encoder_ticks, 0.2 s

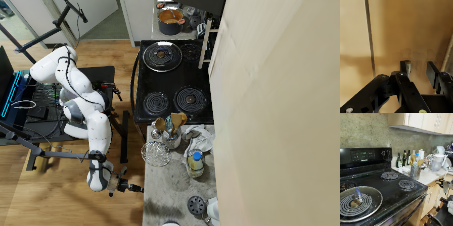R joints -46 83 -30 -79 142 105 -59, 401 -646 -121, 91 -29 -29, 30 -1 95, 35. Camera 572 -733 1117, 3 44 -90, 100 -9 -1
1521,2988,1703,1146,3665,3247,1377,35

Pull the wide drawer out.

1500,3023,1711,1209,3658,3269,1396,35
